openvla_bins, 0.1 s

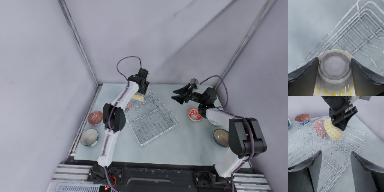R 196 -12 759, -93 -33 17, 36 -71 60, 47. L -38 -36 916, 1 4 100, 94 33 -2, 54. Camera 830, -1 -65 -76

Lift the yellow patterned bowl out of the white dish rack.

128 128 128 128 128 128 140 140 122 120 131 145 104 114
